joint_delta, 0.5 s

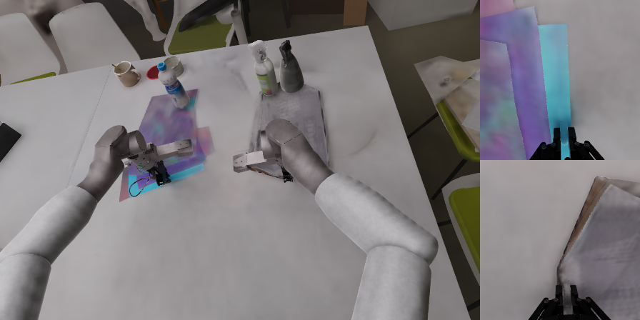R joints 70 24 -85 -57 -7 33 63, 572 -165 28, 21 0 -98, 98 -2 21, 9. L joints -74 19 88 -37 -2 31 -68, 596 246 20, 9 2 -100, -96 -27 -9, 9. Camera 127 -216 853, 51 21 -83, 2 -97 -23

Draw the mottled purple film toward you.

R502568470368532566465491 L496581538324454594559491
